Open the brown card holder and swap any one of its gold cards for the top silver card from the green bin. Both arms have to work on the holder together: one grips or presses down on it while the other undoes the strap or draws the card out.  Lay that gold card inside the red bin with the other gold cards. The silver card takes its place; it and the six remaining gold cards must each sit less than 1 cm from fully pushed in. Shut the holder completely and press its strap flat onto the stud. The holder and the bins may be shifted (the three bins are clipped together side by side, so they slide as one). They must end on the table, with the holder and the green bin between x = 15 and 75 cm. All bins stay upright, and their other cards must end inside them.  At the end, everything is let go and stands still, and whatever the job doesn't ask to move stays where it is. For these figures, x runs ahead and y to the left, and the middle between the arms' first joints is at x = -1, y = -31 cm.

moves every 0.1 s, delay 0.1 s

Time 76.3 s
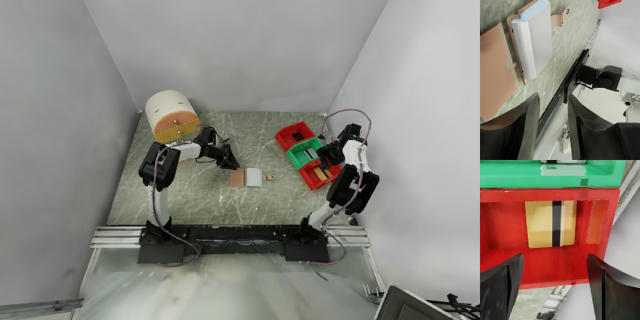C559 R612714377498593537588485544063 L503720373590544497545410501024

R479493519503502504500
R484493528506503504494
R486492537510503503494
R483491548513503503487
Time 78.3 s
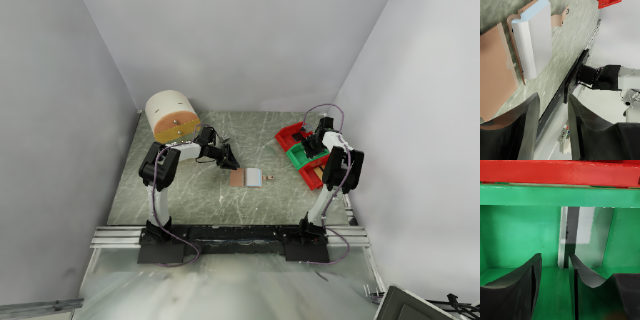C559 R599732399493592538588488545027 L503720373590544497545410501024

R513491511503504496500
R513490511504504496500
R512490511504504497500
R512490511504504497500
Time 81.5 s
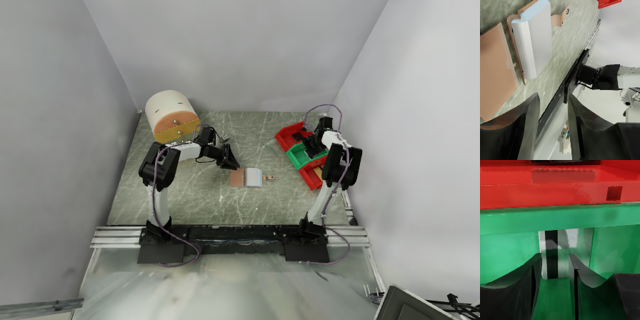C559 R604735401500593538590484541027 L503720373590544497545410501024

R497503498
R498501499
R498501500
R498500500
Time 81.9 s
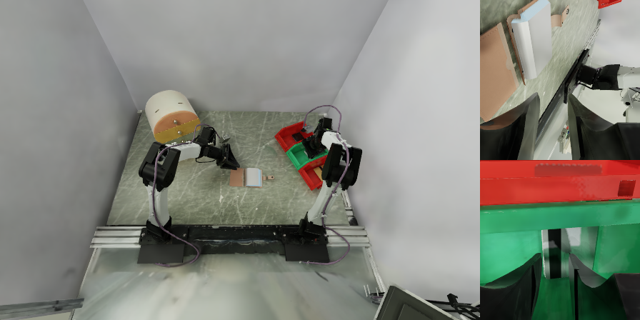C559 R603736401500593537590484541027 L503720373590544497545410501024

hold
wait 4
R499503499499499500500
R498506499
R496508499498499501500
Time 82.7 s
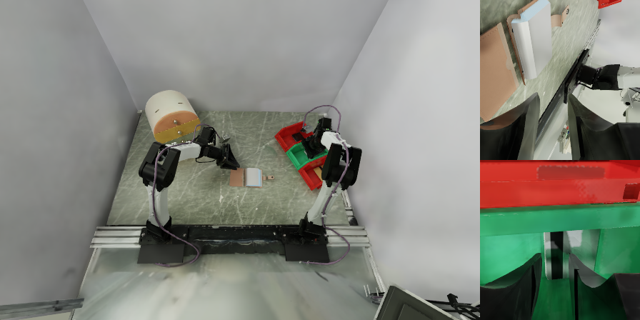C559 R603736401499593537590484541027 L503720373590544497545410501024

R497507499
R498503500
hold
hold
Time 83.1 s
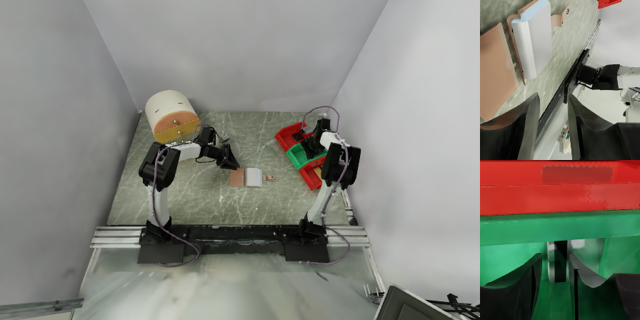C559 R602738400499593536589485542027 L503720373590544497545410501024

R496501498499499500500
R493501496499498500500
R490501494499497500500
R487501493498497501500
R484501491498496502500
R481501489498495503500
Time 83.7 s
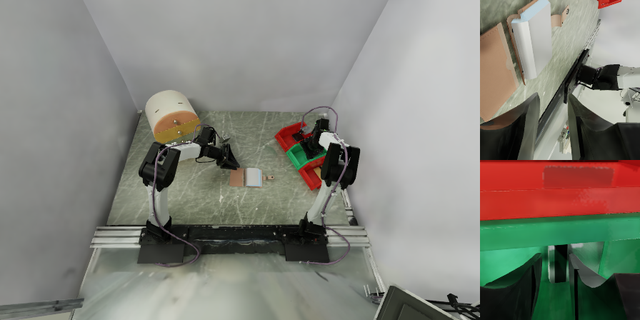C559 R602738401502593536589482543027 L503720373590544497545410501024

R483501489498496503500
R483500487497496504500
R483501487496496504500
R483501486496496504500
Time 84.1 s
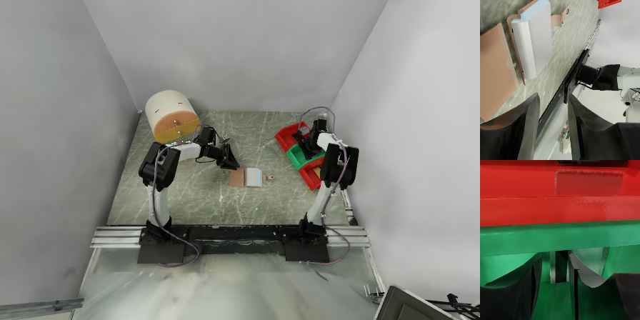C559 R600738400502593536588481544027 L503720373590544497545410501024

R482500485496496504500
R481500484496496505500
R482500484496496505500
R485500486496497505500
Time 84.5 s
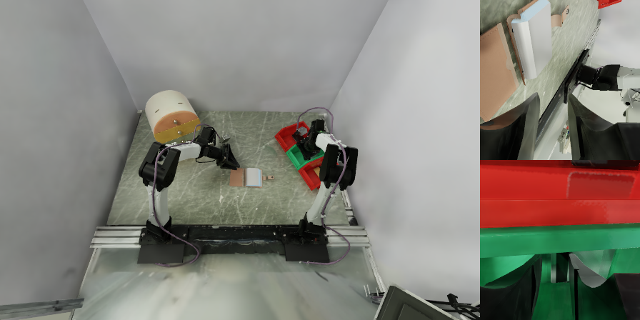C559 R597738399501593536587481546027 L503720373590544497545410501024

R487500487496497504500
R489500488496498504500
R489500488496498504500
R489500488496498504500
R490500487496498504500
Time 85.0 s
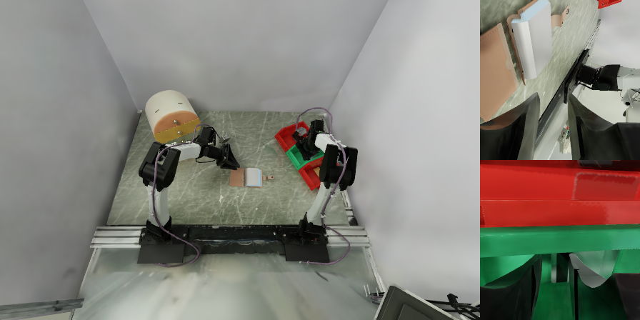C559 R597738399501593536587481547027 L503720373590544497545410501024

R491500488496498504500
R494499491497499503500
R498498494
R499498496
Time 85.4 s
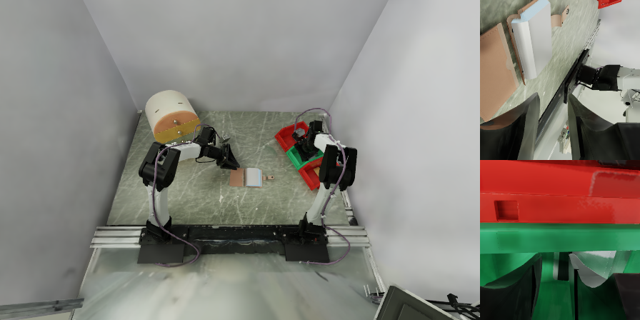C559 R594738397498594534586485548027 L503720373590544497545410501024

R500498498
R501498499
R502498500
R502498500
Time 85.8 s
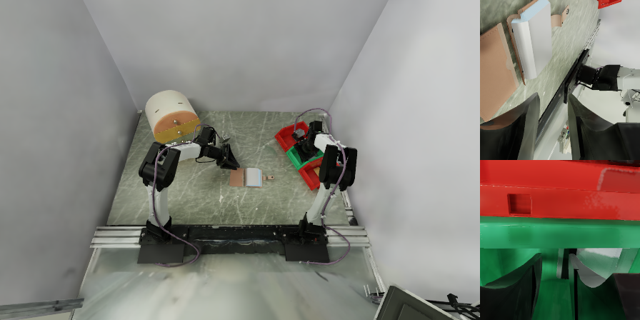C559 R593738396496595532586487549027 L503720373590544497545410501024

R502498501
R503498502
R503498502
R503498503
R502485502
R501471502500500500500
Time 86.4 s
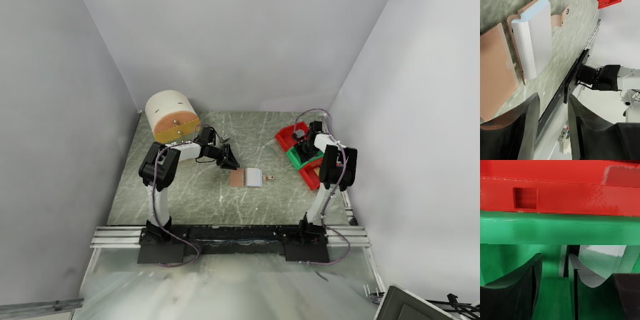C559 R593738395496595531586488549027 L503720373590544497545410501024

R501472503
R502474508
R502482510504500499500
R502488510504500499500
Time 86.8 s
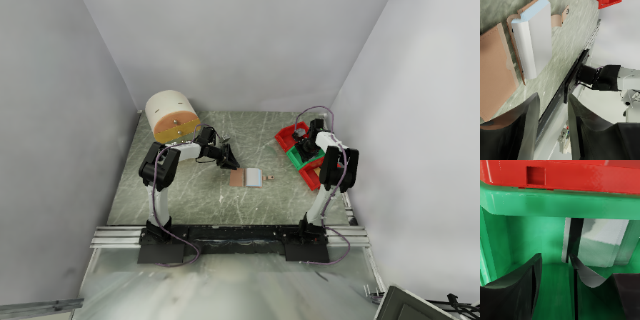C559 R593734393495596528586490550027 L503720373590544497545410501024

R510492516506502501500
R516495520507503503500
R519497521507504504500
R516499520506503503500
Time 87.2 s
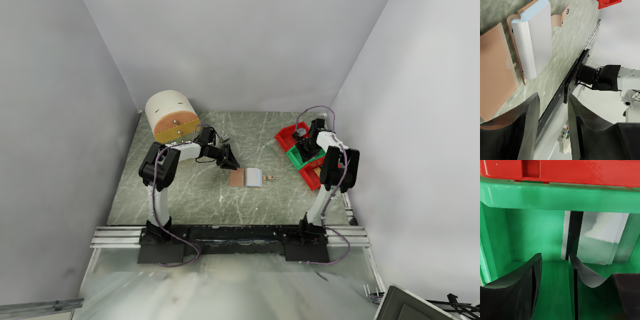C559 R594733393494596529587491548027 L503720373590544497545410501024

R512503520506501503535
R509507519505500503535
R509509519504500503525
R510508519504500502500
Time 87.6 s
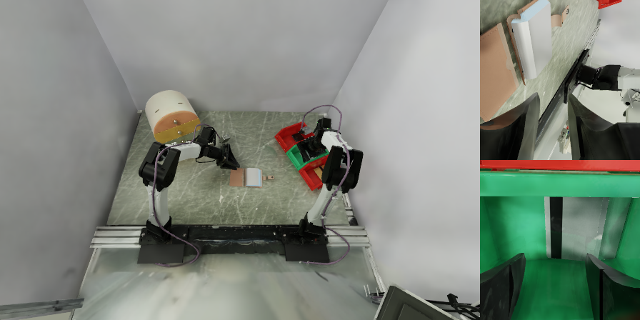C559 R598733395492595531589493545061 L503720373590544497545410501024

R513507520505501502500
R512506519505500502500
R511506519505500502500
R509506517504499501500
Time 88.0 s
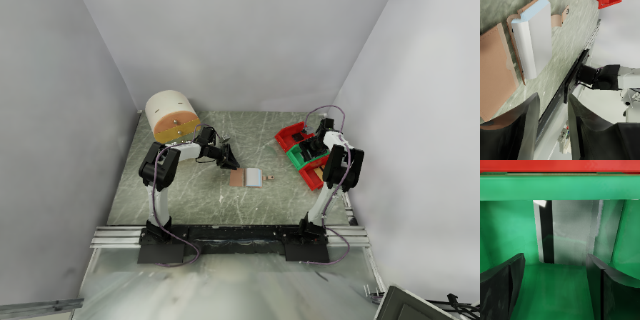C559 R600734396490594533591495542061 L503720373590544497545410501024

R506505516504499500500
R505505515504499499500
R504504515504498499500
R505504514504499499500
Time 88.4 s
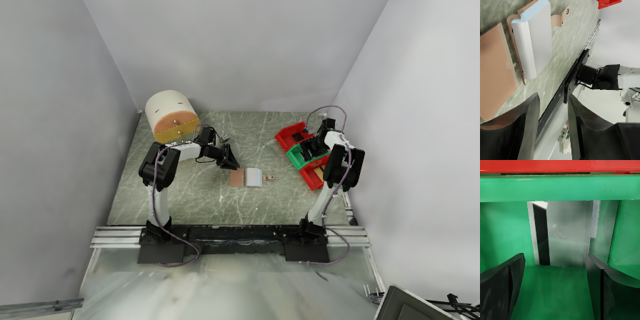C559 R601734397490594533591495542061 L503720373590544497545410501024

R505504514503498499500
R504504512503499499500
R503502510
R502500505
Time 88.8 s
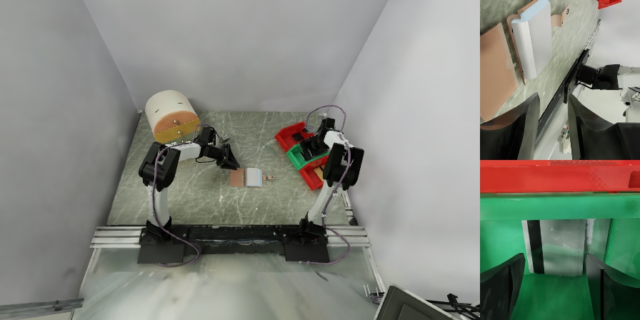C559 R602736399490593535591494542061 L503720373590544497545410501024

R501499502
hold
hold
hold
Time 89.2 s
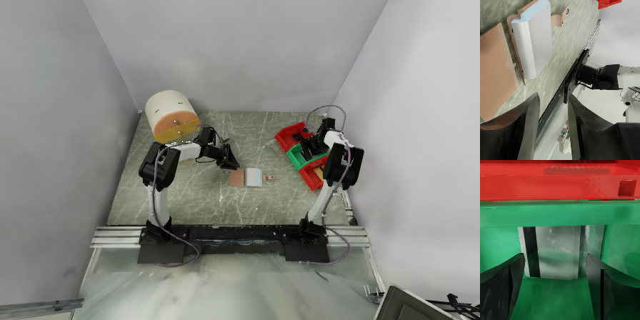C559 R602736400490593536590493542061 L503720373590544497545410501024

hold
R497498498
R495497497500499500500
R493496495
R494495494500499500500
R494496494
R494496494
R494496494
R494496494
R494496494
R494496494
R495496495
R497497498
R499500498
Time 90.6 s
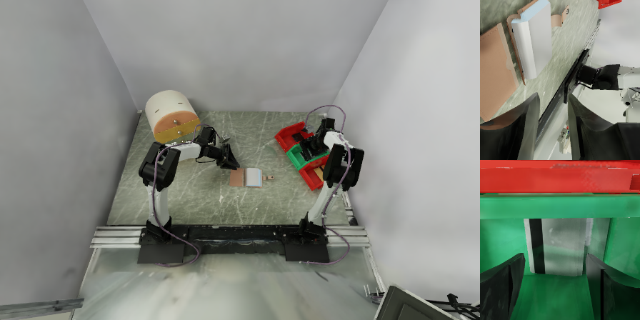C559 R601734399490592537590492543061 L503720373590544497545410501024

R500502498
R500502498
R500502499
R500502499
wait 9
R499503499499499501500
R498505498
R498505499
R498505499
R499504500
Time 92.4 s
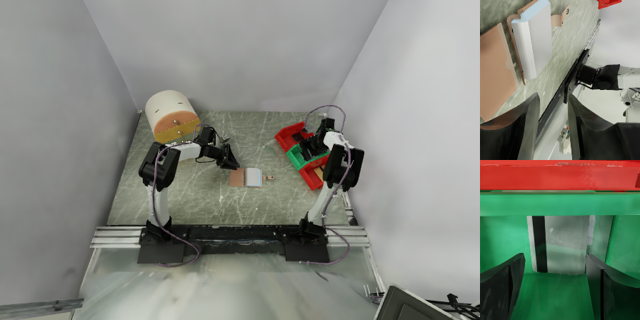C559 R600734399490593536590493543061 L503720373590544497545410501024

R499504500
R499504500
R499504500
R499504500
R499504500
R500503500
R500503500
R500502501
hold
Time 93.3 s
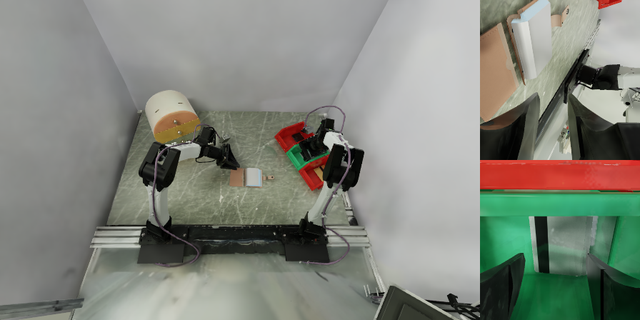C559 R600735398489593536590494544061 L503720373590544497545410501024

hold
R501499502
R501499502
R501499502
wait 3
R501502501499500500500
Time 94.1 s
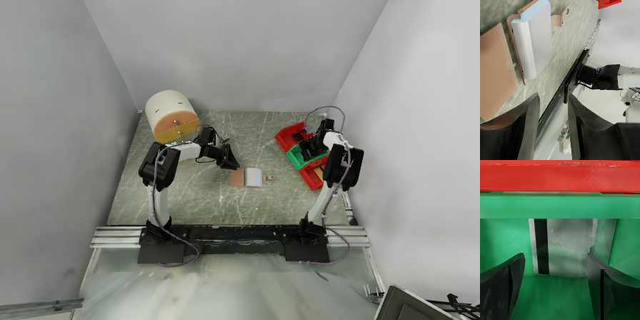C559 R600736398489593535590494544061 L503720373590544497545410501024

R501505501498500500500
R501508501
R502504502
R502500503
R502500503
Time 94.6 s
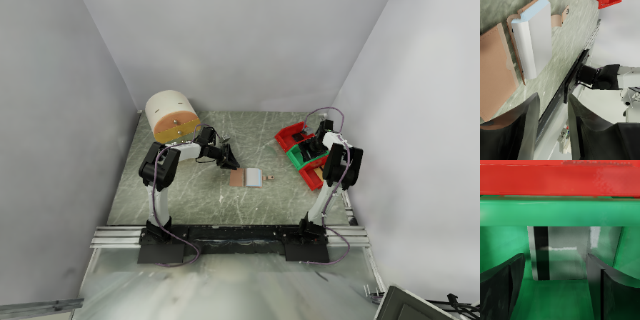C559 R600738398488593534590495544061 L503720373590544497545410501024

R502500503
R502500503
R502500503
R502499503
R501500502
hold
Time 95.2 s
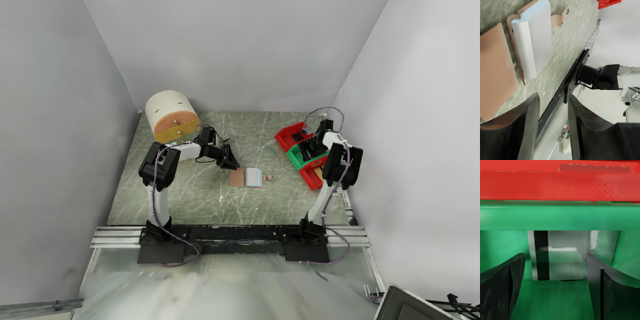C559 R600738399489593534590495544061 L503720373590544497545410501024

hold
hold
R501500499499501500495
R501499499499501500495
R500499499499501500492
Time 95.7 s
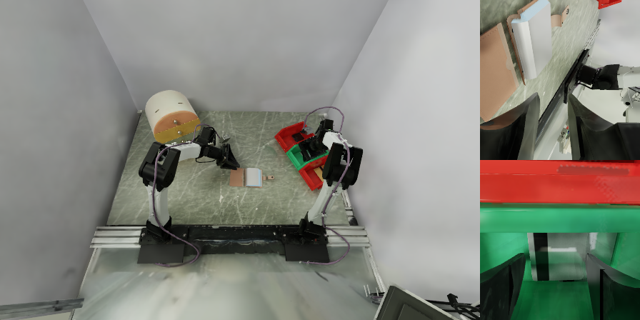C559 R600738399489593534590494544057 L503720373590544497545410501024

R500500498499501500492
R500500498499501500492
R499500498499500500492
R499500498499500500495
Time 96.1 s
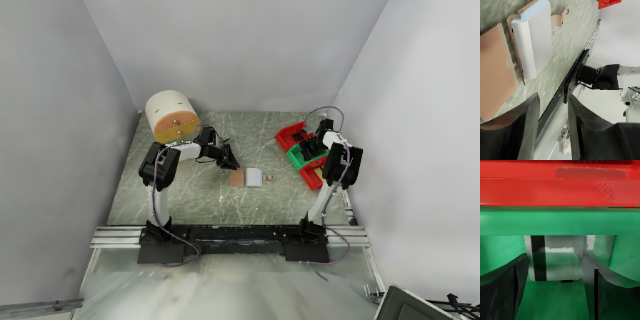C559 R600738399489593534590494544053 L503720373590544497545410501024

R499500498499500500495
R500500498499500500506
R500500498
R499500498
R499500498
R500500498
R500500498
hold
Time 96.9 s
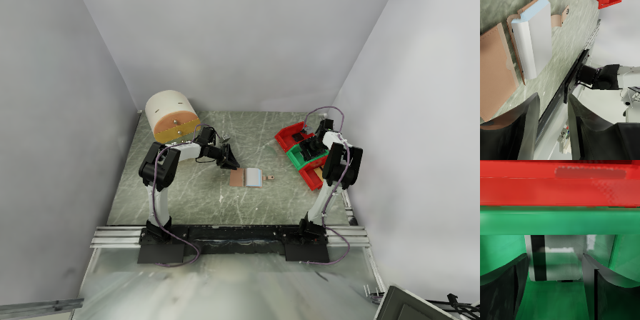C559 R600738399489593534590495544053 L503720373590544497545410501024

hold
hold
R499484498
R499468498
R499453499
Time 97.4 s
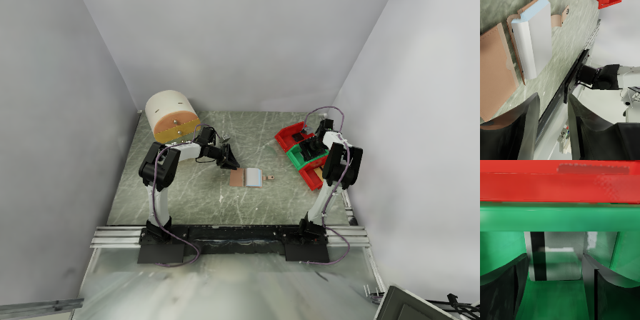C559 R600737397488594531590497544053 L503720373590544497545410501024

R499442503503500499500
R486439496505500499500
R472440488505500499500
R460453481505501499500
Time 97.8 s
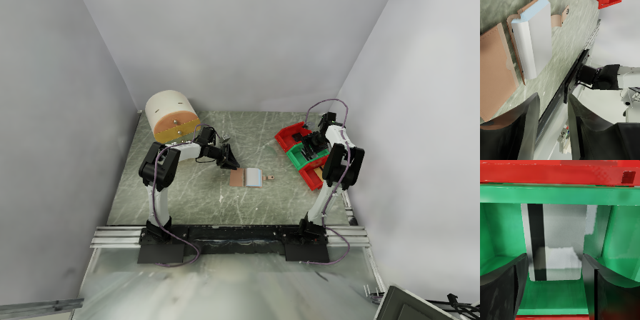C559 R598724397488595530589497545053 L503720373590544497544410501024

R456466480505501500500
R457482477503503500500
R460493476501504501500
R461495478502505501500
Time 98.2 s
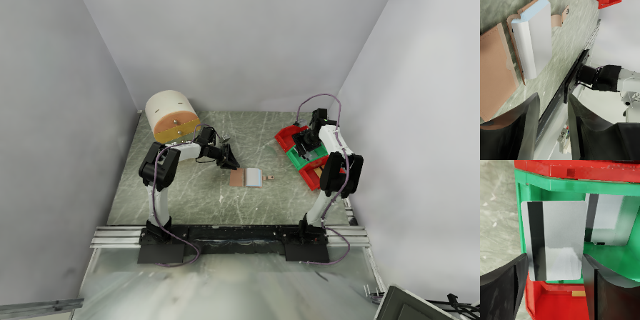C559 R584717392488594531588496548053 L503720373590544497544410501024

R461494481504506501500
R461492484505509503500
R460491488506512506500
R460493491506514508500
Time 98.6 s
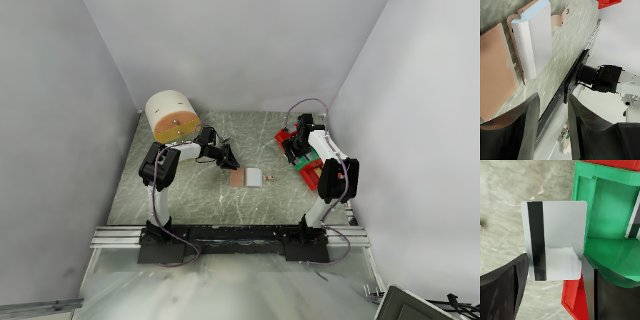C559 R569718382487595527589499546053 L503720373590544497544410501024

R460495491505516510500
R458496491505517511500
R458495492505518512500
R457495493505519513500
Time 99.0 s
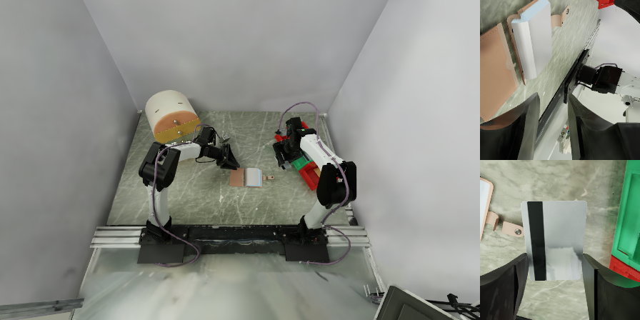C559 R557719377484595526593506536053 L503720373590544497544410501024

R456494494505519514500
R456495494504519515500
R455495494504519515500
R454495494504519516500
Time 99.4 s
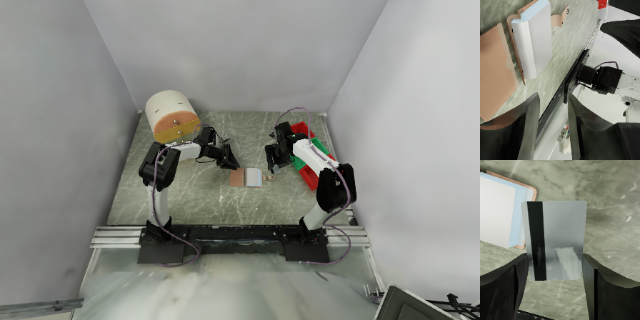C559 R546720372480594526596514523053 L503720373590544497544410501024

R454494494504519516500
R453495495505519516500
R454494497505518516500
R457495499505517515500
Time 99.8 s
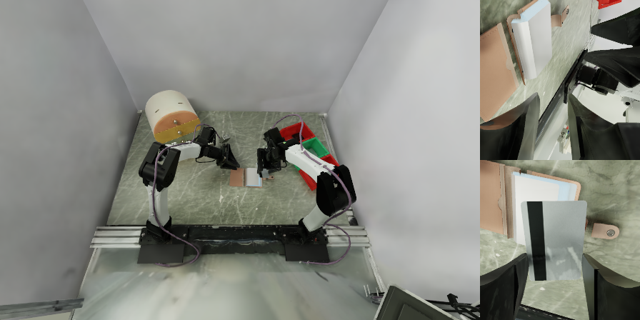C559 R531722366474593527597525508053 L503720373590544497544410501024

R466493502505514513500
R472495507506512510500
R477497510507509508500
R480500510507507506500
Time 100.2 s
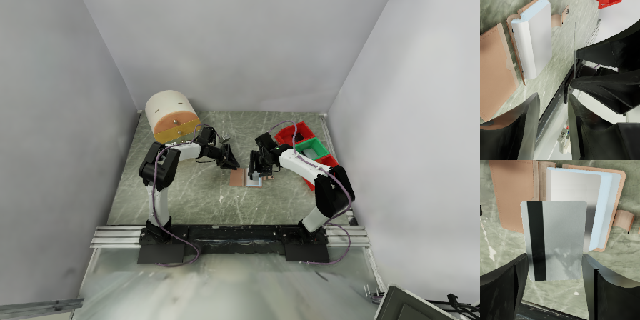C559 R522722364470591529595532499053 L503720373590544497544410501024

R483503509506505505500
R486504509505504504500
R488505509504504503500
R488505509505504503500
